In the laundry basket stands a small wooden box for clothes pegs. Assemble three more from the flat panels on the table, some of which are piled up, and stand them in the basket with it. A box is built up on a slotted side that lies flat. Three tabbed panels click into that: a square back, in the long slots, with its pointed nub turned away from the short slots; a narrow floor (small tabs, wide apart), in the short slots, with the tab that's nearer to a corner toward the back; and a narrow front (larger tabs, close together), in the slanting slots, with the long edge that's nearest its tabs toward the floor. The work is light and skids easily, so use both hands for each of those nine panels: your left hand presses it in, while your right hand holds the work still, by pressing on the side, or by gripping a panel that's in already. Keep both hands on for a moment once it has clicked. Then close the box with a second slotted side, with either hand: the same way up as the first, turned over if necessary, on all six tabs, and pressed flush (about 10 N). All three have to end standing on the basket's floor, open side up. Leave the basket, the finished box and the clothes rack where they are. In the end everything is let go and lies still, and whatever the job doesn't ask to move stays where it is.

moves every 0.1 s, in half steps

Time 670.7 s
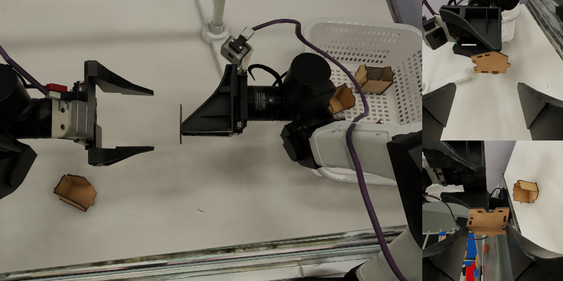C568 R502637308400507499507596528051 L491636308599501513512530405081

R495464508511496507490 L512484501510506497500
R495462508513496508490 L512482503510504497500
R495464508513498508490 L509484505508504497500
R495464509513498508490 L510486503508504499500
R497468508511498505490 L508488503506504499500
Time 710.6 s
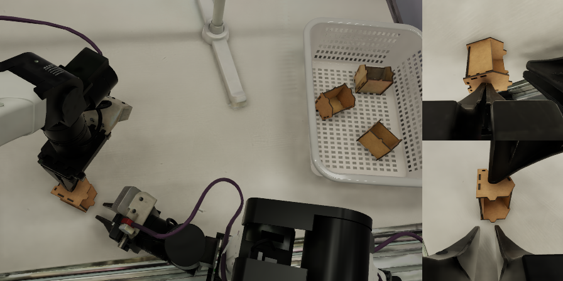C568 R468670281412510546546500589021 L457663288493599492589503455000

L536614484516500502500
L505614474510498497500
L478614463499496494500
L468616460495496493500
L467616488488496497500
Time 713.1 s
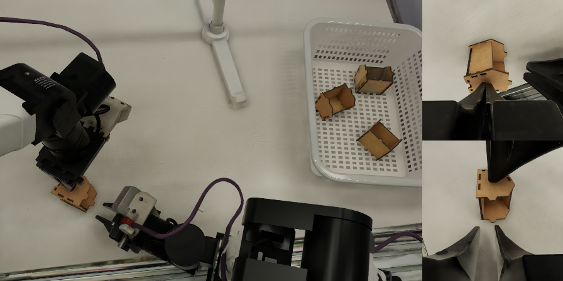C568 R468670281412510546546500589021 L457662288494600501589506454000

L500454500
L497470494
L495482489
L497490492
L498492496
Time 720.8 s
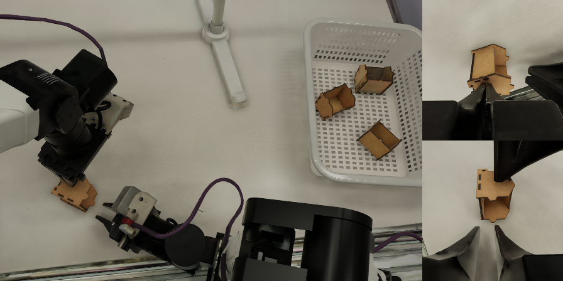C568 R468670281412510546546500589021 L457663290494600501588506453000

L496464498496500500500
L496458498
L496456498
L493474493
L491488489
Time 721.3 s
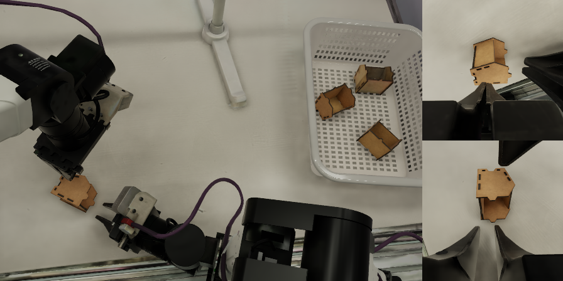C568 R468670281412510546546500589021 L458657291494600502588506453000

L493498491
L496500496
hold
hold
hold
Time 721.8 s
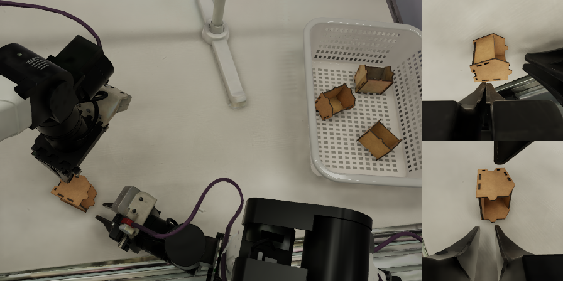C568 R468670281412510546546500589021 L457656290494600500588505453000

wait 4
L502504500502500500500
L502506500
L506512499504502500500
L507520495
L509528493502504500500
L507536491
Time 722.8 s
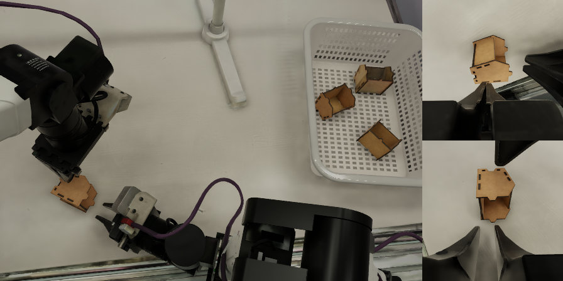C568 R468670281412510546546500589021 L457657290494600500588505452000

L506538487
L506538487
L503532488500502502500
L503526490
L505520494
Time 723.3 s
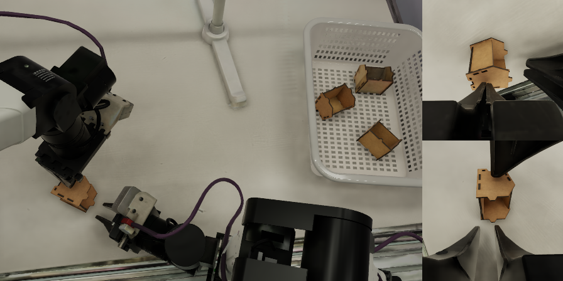C568 R468670281412510546546500589021 L457661289494600500587505451000

L503520492
L503534492
L503548490
L501576490496502504500
L503596492495502506500
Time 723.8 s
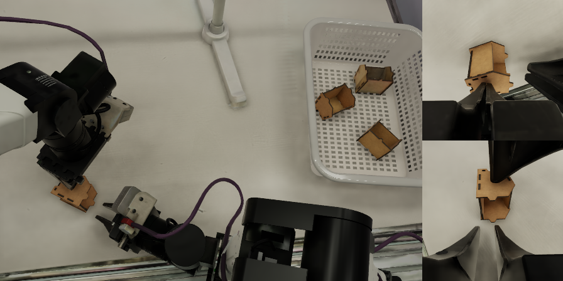C568 R468670281412510546546500589021 L457663288495600500587505451000

L503606494493502505500
L503618494495502506500
L504628498495502506500
L491626473495502506500
L476626449495502506500
L474626479495502506500
L471626511493502507500
L472628519487502511500
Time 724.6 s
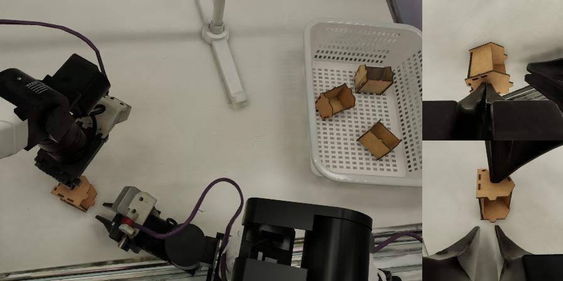C568 R468670281412510546546500589021 L457663288498600502587503451000

L500626516487504511500
L524626519494504513500
L533626496501504512500
L539626476505502509500
L510626465508502503500
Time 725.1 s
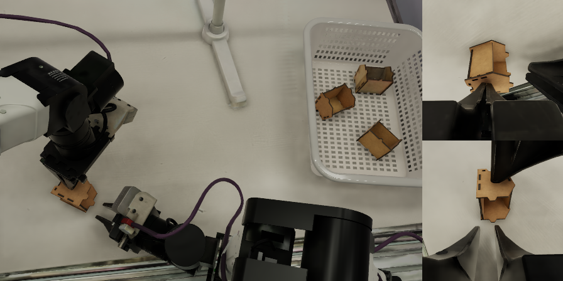C568 R468670281412510546546500589021 L457663288490599499586508449000

L481626454
L475626451497496494500
L474626481488496497500
L473628509482498502500
L474628517481498506500
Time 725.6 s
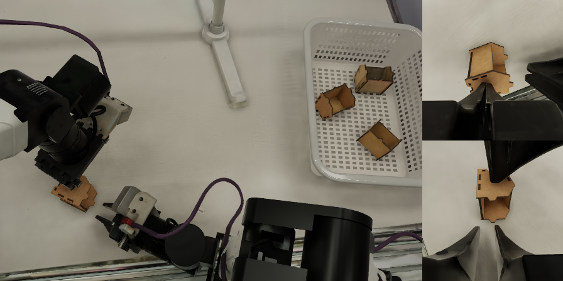C568 R468670281412510546546500589021 L457663288498600505587504450000

L500626516485500510500
L524626519496502514500
L533626496503502512500
L539626476507502509500
L510626465508500503500
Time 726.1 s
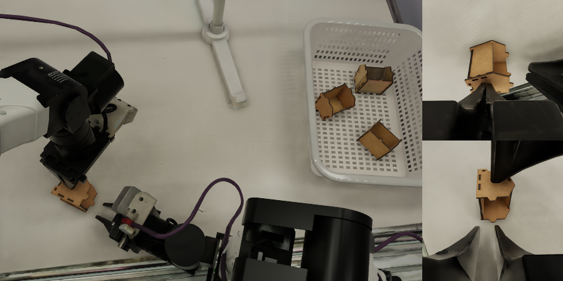C568 R468670281412510546546500589021 L457663288490599500586509449000

L481626454
L475626451495496491500
L474626481486496496500
L473626509480498502500
L472626517481498508500
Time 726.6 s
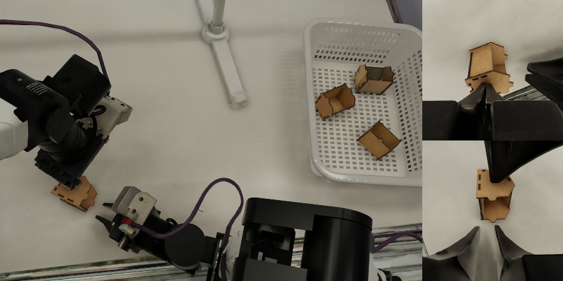C568 R468670281412510546546500589021 L457663288498600505587504450000

L498626516487500511500
L524626519496502514500
L533626496503502512500
L539626476505502511500
L510626465508500503500
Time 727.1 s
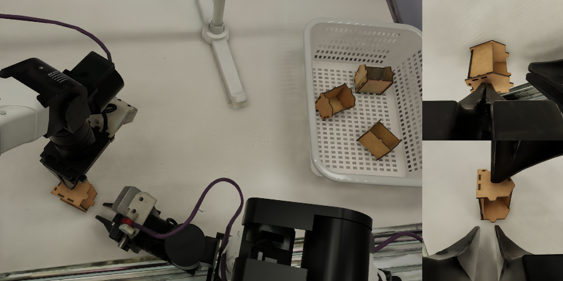C568 R468670281412510546546500589021 L457663288489599499586509449000

L481626454
L475626451497496492500
L491626475488496497500
L506626499480498502500
L493626473479498506500
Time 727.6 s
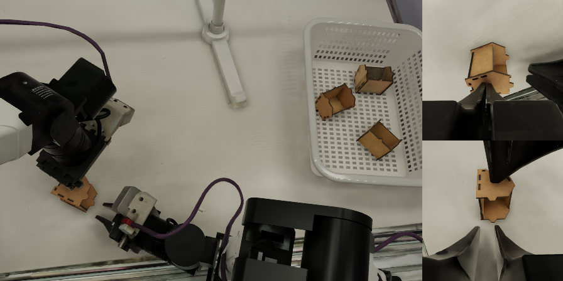C568 R468670281412510546546500589021 L457663288495600507586508450000

L478626447483498504500
L493626473490498501500
L506626499488498503500
L506614497483498506500
L506602497485498504500
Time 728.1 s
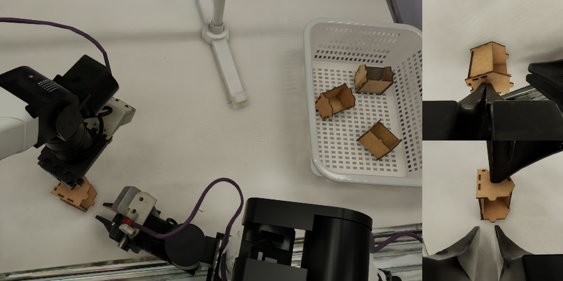C568 R468670281412510546546500589021 L457663288493600503586507449000

L506566497492498501500
L506532497496498500500
L506498497
L505466494496498498500
L505460492
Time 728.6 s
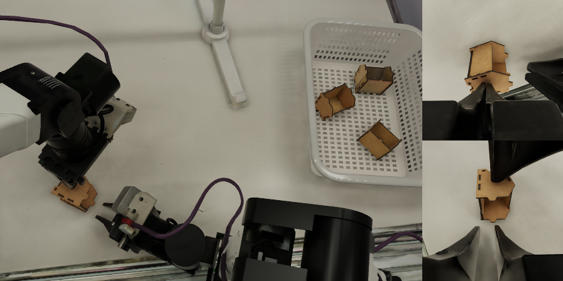C568 R468670281412510546546500589021 L457663288493600502586507449000

L505452494
L499470490
L496484485
L495494487
L497498492
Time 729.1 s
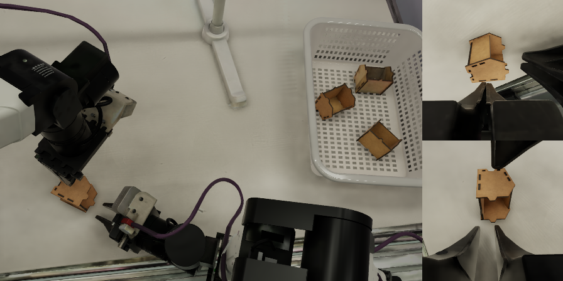C568 R468670281412510546546500589021 L458657288494600500586506449000

L499498494
L500498496
hold
hold
hold
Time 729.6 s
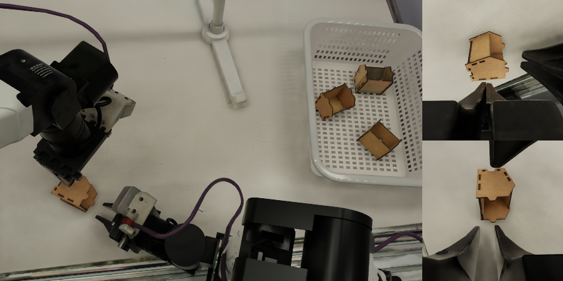C568 R468670281412510546546500589021 L458656288494600500586505449000

hold
hold
L498504502
L495506506502502500500
L489514509
L483520512502504498500
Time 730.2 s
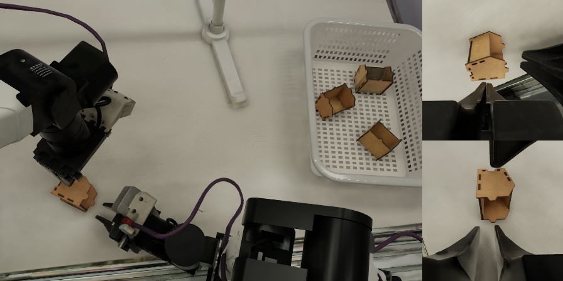C568 R468670281412510546546500589021 L458657288494600500587505450000

L476528513
L476534513
L483536510502506500500
L489536507502506500500
L493532505
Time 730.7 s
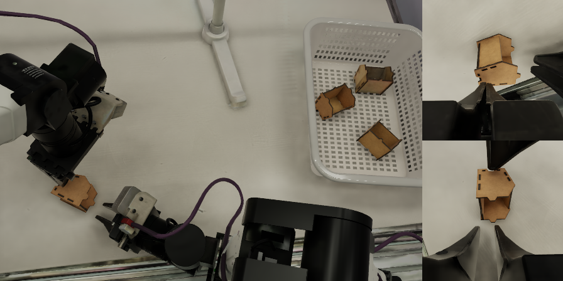C568 R468670281412510546546500589021 L454660289494600500587505451000

L494526503
L495520506
L495516506
L495530506498504500500
L496544504
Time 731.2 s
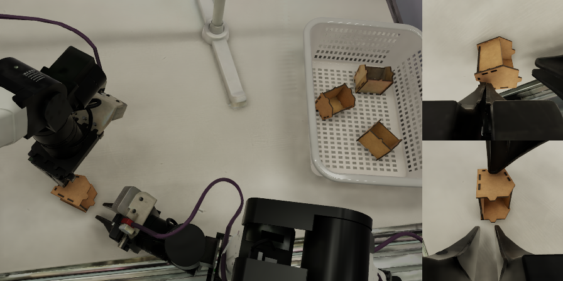C568 R468670281412510546546500589021 L454662289494600501587505451000

L498572502496504502500
L500596500494504501500
L502602500492504501500
L504612502492504501500
L504622502494504499500
L486622484494504499500
L470622466494504499500
L469622488494504501500
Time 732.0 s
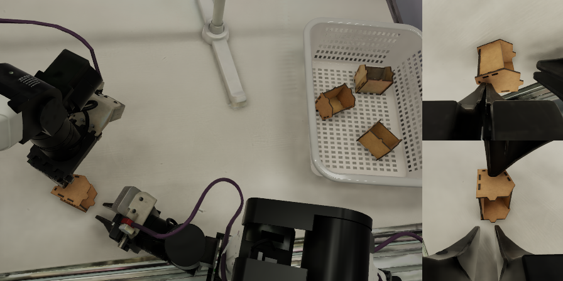C568 R468670281412510546546500589021 L454663289498600503587504451000

L470622513489504505500
L489622523485506508500
L509620531487506513500
L517620510494506513500
L523618491501506510500
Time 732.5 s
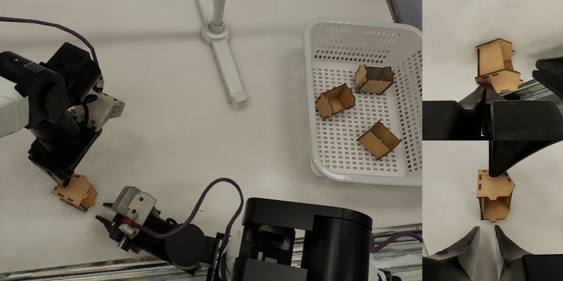C568 R468670281412510546546500589021 L454663289496600495587501451000

L494618479508506505500
L466620466504504500500
L468620466
L471620489490504503500
L471620511485504508500
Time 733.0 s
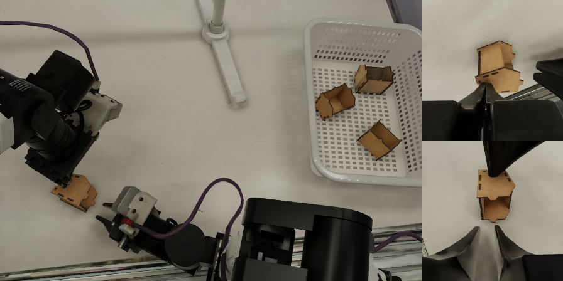C568 R468670281412510546546500589021 L454663289501600504587502451000

L490620521485506512500
L509620531487506513500
L517620510494506513500
L521620492503506510500
L494620479507506507500
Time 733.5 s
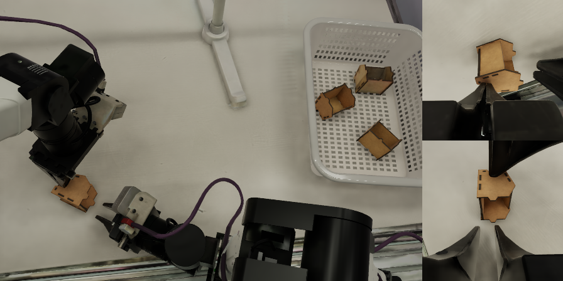C568 R468670281412510546546500589021 L454663289495600497587503451000

L466620466506504503500
L468620466
L469620488490504503500
L471620511483504508500
L490620521483504510500
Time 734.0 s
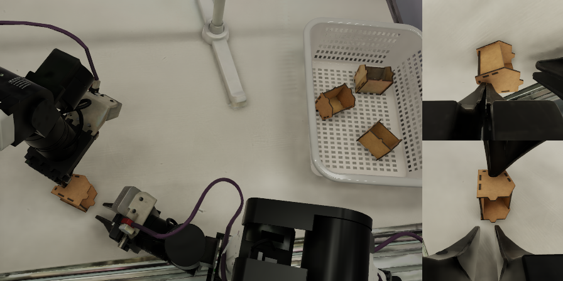C568 R468670281412510546546500589021 L454663289501600502587500451000

L509620529487506513500
L517620510494506513500
L523620491503506510500
L494620479507506507500
L466620466504504500500
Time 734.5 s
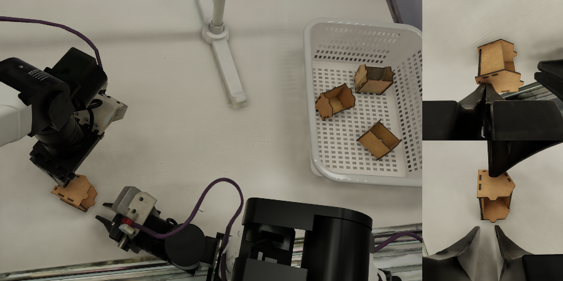C568 R468670281412510546546500589021 L454663289495600501587505450000

L466620466
L488620485490504503500
L508620501485504508500
L506608501485504512500
L502596502489504511500
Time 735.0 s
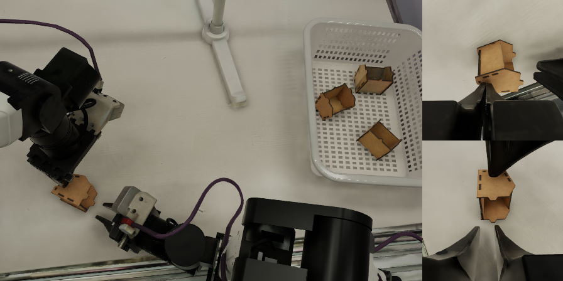C568 R468670281412510546546500589021 L454663289497600501587503451000

L500562502495504508500
L500526504499504506500
L498494504499504506500
L496464502499504506500
L494458501499504506500
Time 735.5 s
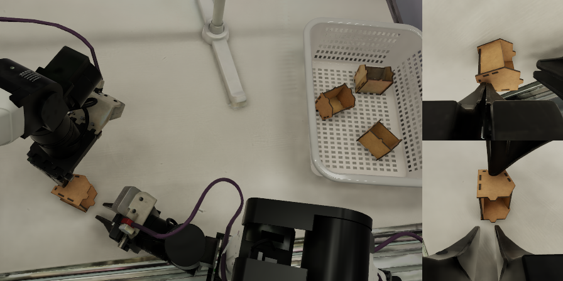C568 R468670281412510546546500589021 L454662289496600500587503451000

L496452504501504506500
L494470499499504506500
L492484495499504506500
L494494497499504506500
L496498500500504504500
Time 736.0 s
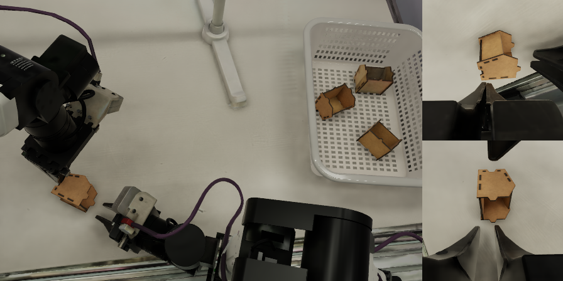C568 R468670281412510546546500589021 L454657289496600500587504451000

L498498502502504504500
L498498504
L500498504
L500498504
L500500504
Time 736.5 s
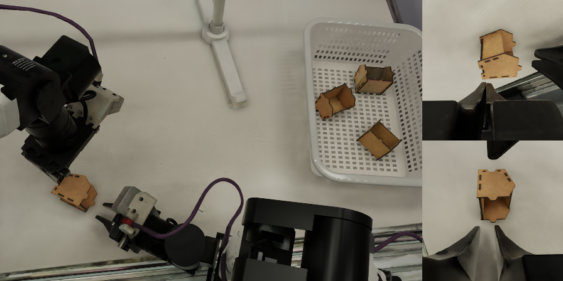C568 R468670281412510546546501589021 L453657289494600500586505450000

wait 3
L498494496498502502500
L495488491496502502500
L486470498498502500500
L477458505502500500500
L456448519509496495500
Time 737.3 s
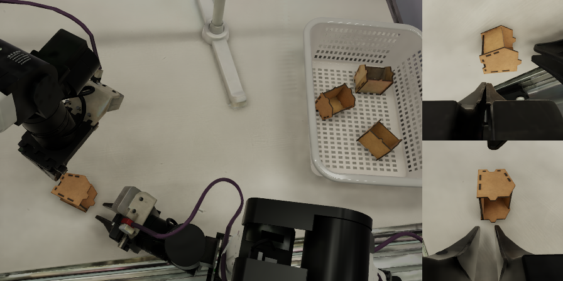C568 R468670281412510546546500589021 L453654290494600500586505448000

L436446531515492494500
L434456529515490494500
L430462530515490494500
L430468528513490491500
L424468534515486490500
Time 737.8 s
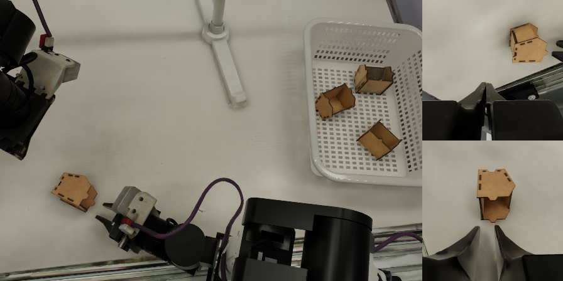C568 R468670281412510546546500589021 L439645296497599510590507458000

L422466535517482490540
L428466536517482488540
L453476527513490489540
L470486519509494491522
L487492511505496492518
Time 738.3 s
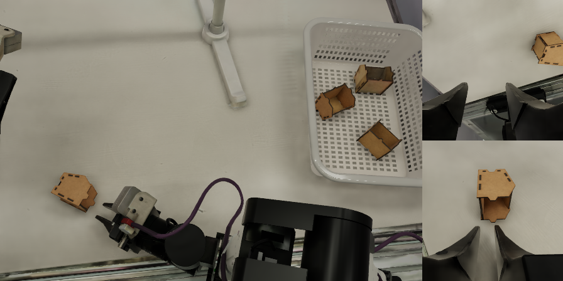C568 R468670281412510546546501589021 L427640301498598518595508469050

R496502498 L497496510505498492510
R494504497 L499496508505498494500
R486510496500498500500 L499498506503498494500
R478514496 L501500506503500494500
R470522499500496498500 L501498506503500494500
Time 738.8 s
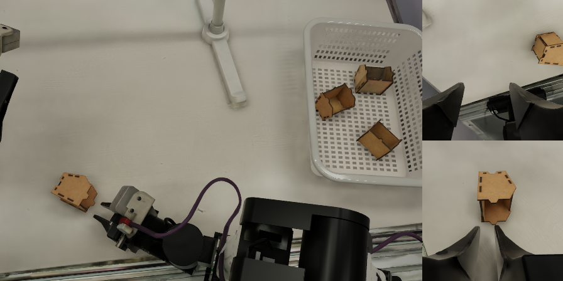C568 R466670281412509546546501589021 L426640302498598518595507469060

R466528498500494496500 L501500506503498494500
R474526497500496496500 L501500506
R476522501500496496500 L502500504
R477522504499496494500 L502500504
R475520505499496494500 L502500504
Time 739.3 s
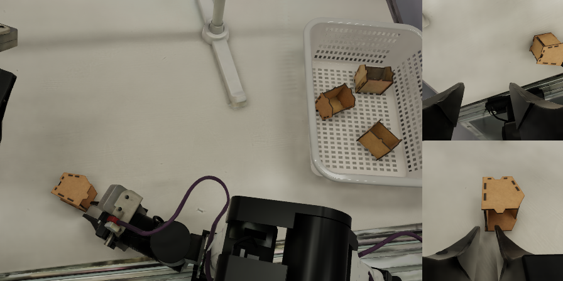C568 R461671282411508545545501589021 L427640302501598518595505470060

R479520506499498494500 L500500504
R483522504499498494500 L500500504
R485524506501500494500 L500500504
R485522508 L500500504
R487518507
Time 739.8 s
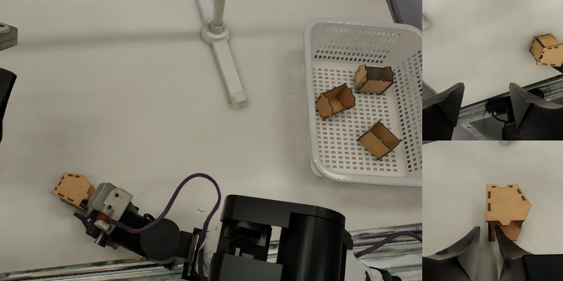C568 R458671282411508544544501590021 L427640302501598519595505470060

R491518507
R495518506501500494494
R497518506501500494494
R500520504501500494495
R500520504
